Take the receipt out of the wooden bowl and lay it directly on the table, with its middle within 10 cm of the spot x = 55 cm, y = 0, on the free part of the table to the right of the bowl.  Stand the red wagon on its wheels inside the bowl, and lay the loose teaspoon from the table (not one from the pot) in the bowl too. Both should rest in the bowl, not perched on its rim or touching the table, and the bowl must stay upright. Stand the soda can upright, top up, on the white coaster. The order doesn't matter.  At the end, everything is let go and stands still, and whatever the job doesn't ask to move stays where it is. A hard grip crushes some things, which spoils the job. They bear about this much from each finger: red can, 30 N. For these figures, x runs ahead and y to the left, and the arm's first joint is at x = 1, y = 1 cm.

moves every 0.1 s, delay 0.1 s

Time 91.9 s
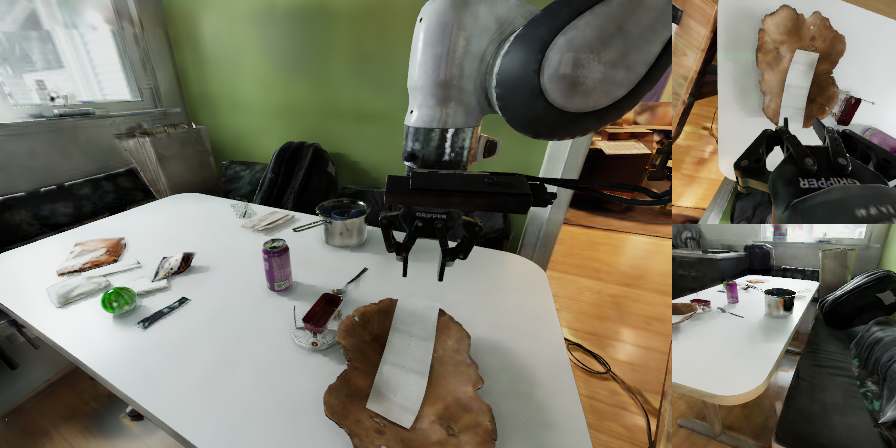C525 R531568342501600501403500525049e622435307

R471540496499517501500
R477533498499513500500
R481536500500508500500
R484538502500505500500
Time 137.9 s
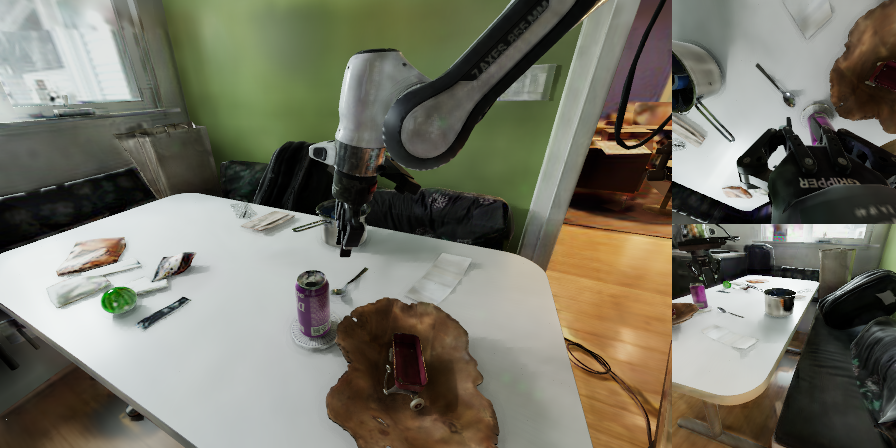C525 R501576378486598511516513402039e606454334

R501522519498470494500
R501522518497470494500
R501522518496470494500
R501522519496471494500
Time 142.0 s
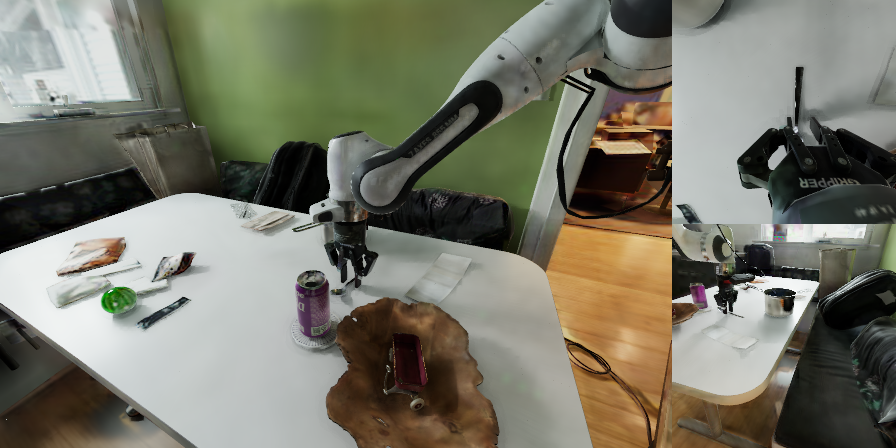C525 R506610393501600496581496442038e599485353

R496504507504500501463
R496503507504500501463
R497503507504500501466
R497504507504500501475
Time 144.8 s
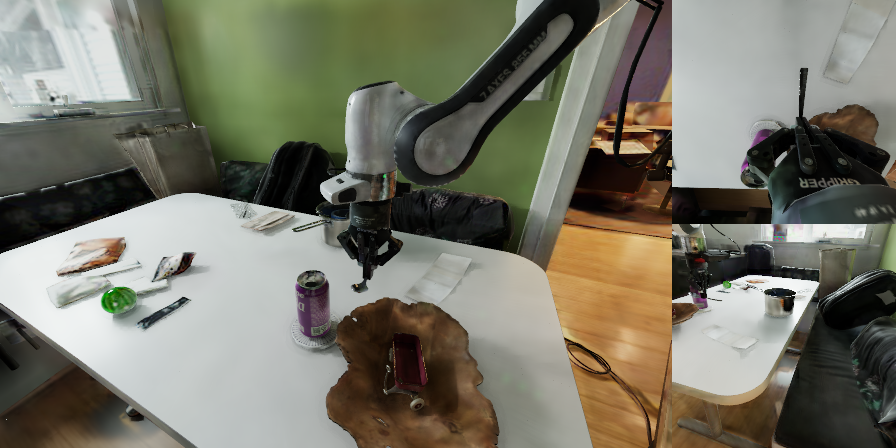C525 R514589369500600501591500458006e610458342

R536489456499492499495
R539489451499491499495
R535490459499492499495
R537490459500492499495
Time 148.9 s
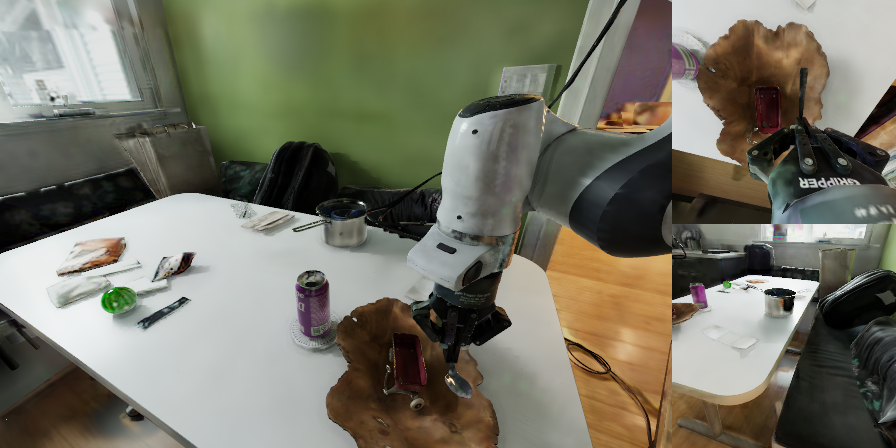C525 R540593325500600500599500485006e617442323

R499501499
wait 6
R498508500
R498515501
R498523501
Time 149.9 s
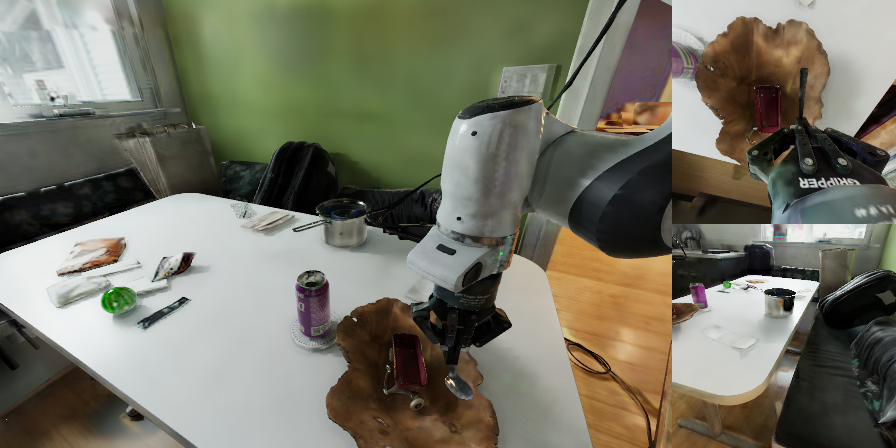C525 R540594325500600499599499486006e616443324

R498527501
R497526501
R496522500
R496515501
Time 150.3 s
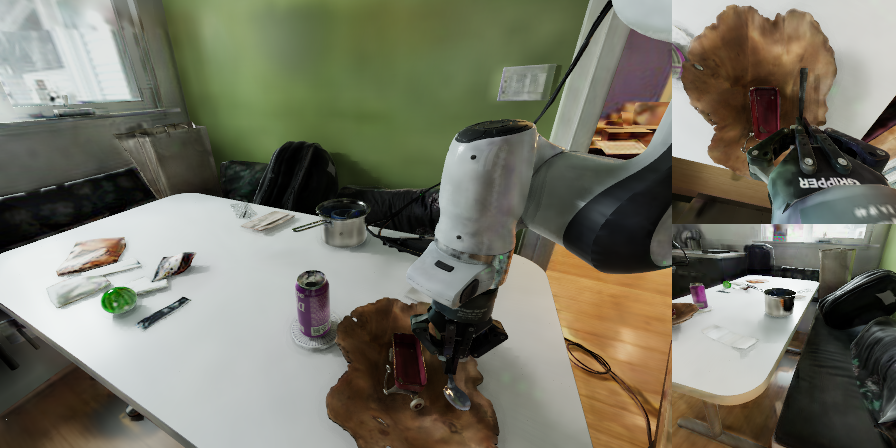C525 R540600325500600499599499486006e613446328

R497509501
R497505502502500500517
R498503503502500500517
R499502503502500500515
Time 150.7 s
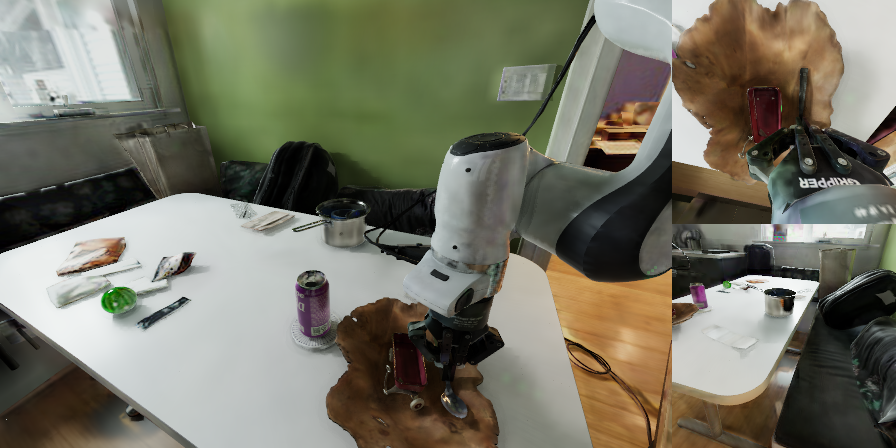C525 R539603325501600498599499486012e611449330

R499502502502500500506
R500502502
hold
hold
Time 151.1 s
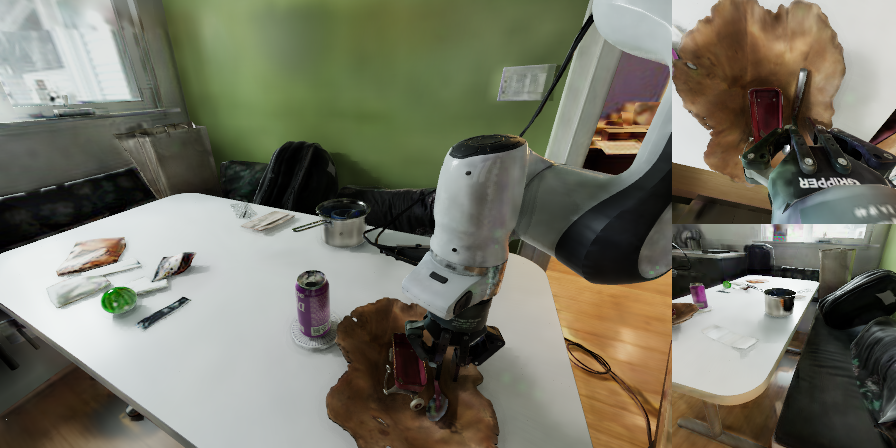C525 R539603325501600499599499486022e610449330

hold
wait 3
R501484500
R501469500
R501449500500500500540
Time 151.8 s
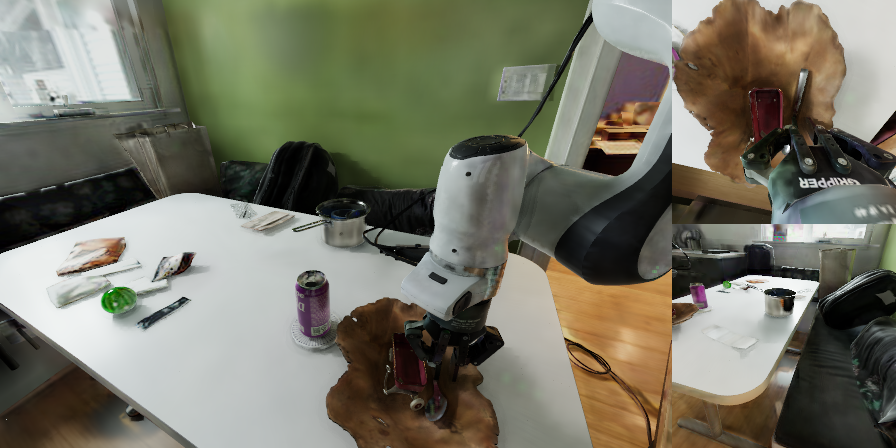C525 R539603325500600500599500486022e610449330

R506433502501499499540
R512425503502498498540
R517423504503497497540
R521431505504497496540
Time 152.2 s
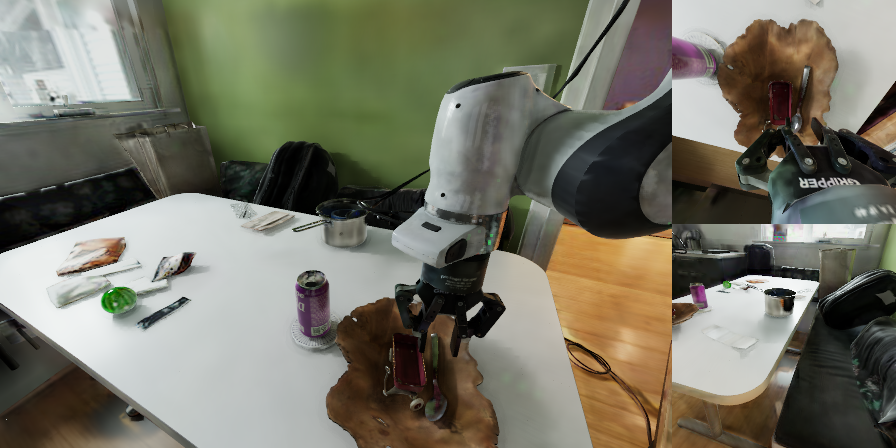C525 R533585324497600495598502482047e619440320

R522440506506496496537
R522461506506496496529
R520478505506497496520
R517492503504497497511
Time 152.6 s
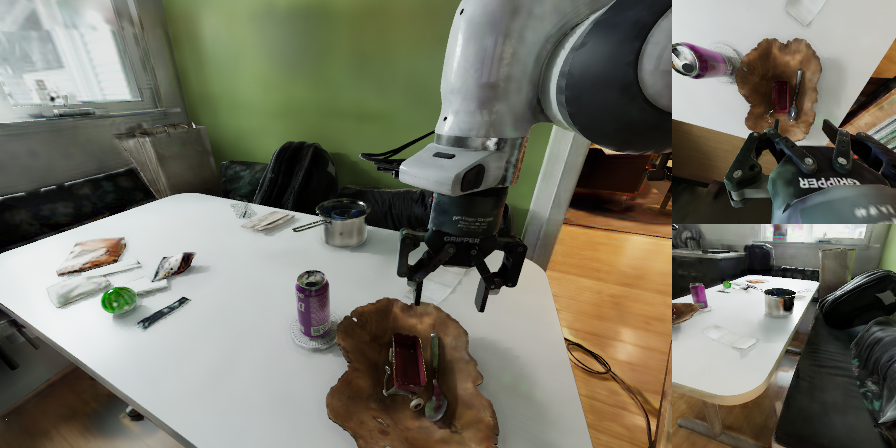C525 R534569325497600497598502483077e625433297

R514500500501497497500
R511502498499498498500
R509502497498498498500
R507501498498498498500
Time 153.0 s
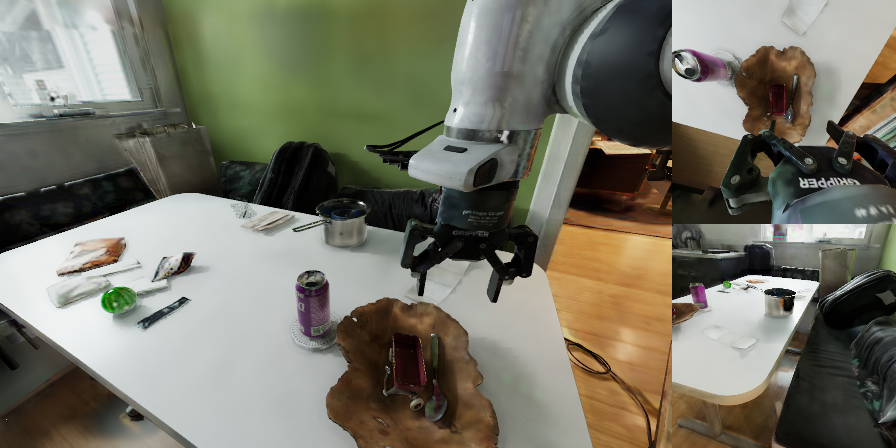C525 R537567325499600501599501484088e627432290

R505499500
R502499501
hold
hold
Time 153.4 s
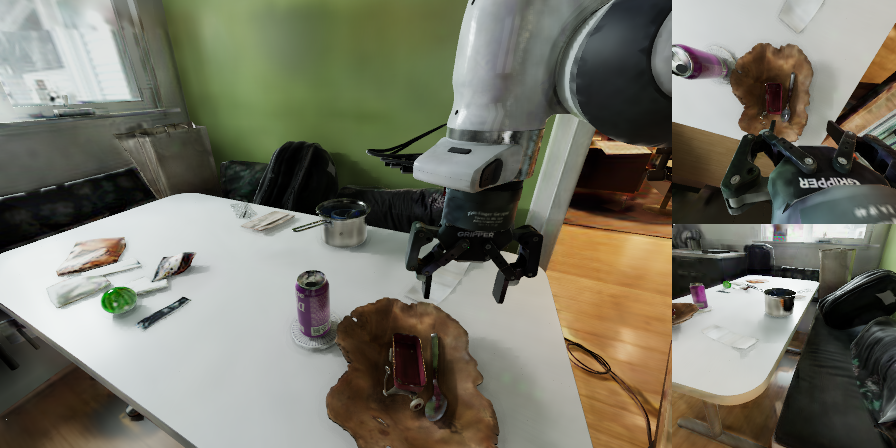C525 R539567325500600499599500485088e627432289

hold
hold
hold
hold
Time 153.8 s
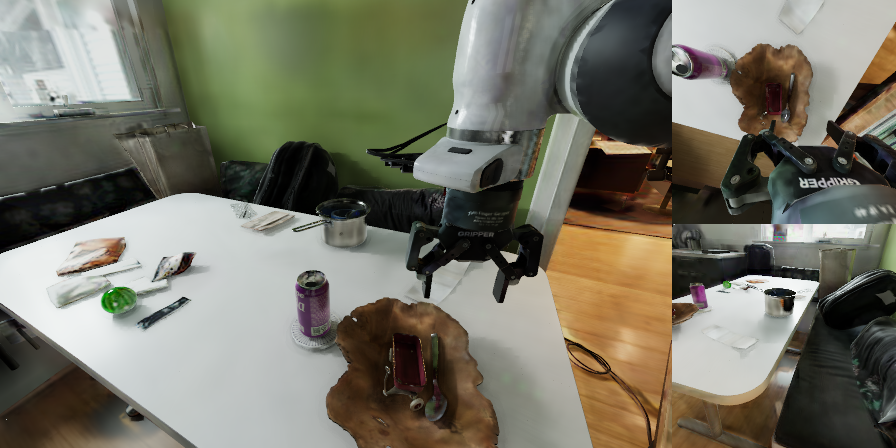C525 R539567325500600500599500485088e627432289

hold
hold
hold
hold
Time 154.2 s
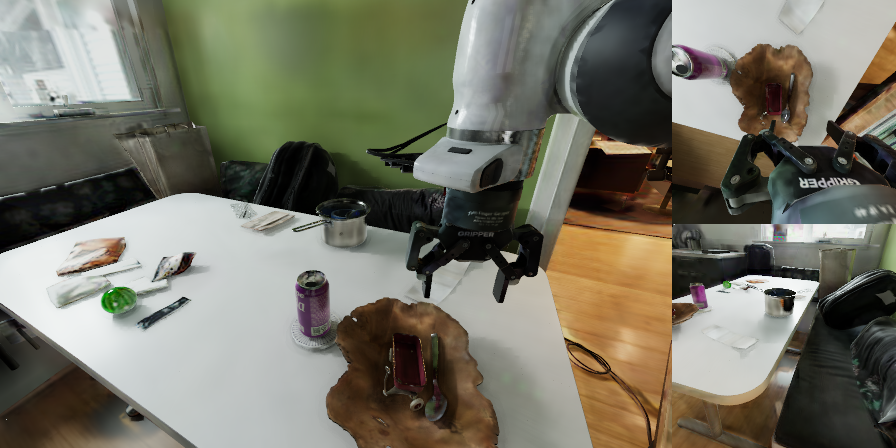C525 R539567325500600500599500485088e627432289

hold
hold
hold
hold
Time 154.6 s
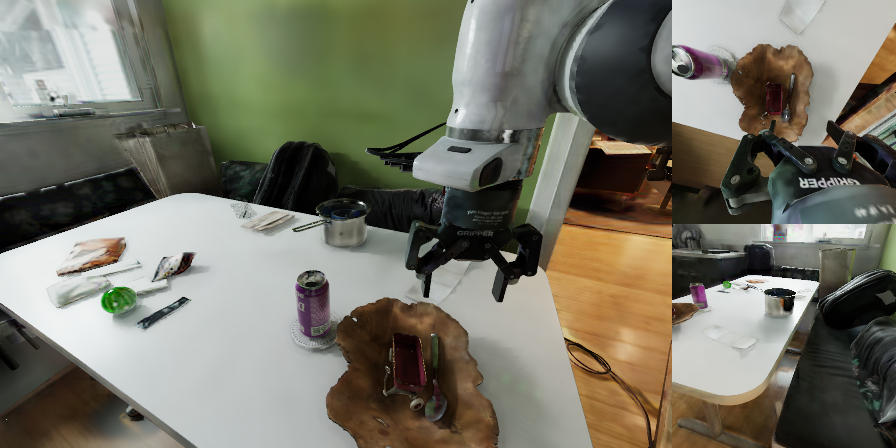C525 R539567325500600500599500485088e627432289

hold
hold
hold
hold
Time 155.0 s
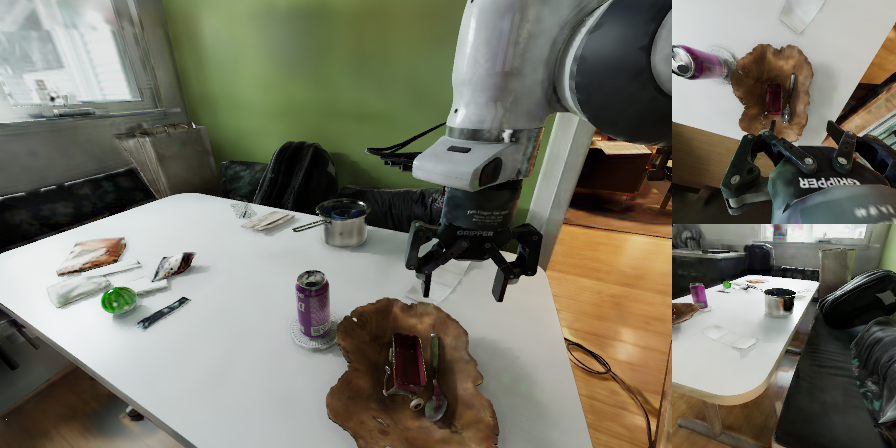C525 R539567325500600500599500485088e627432289

done
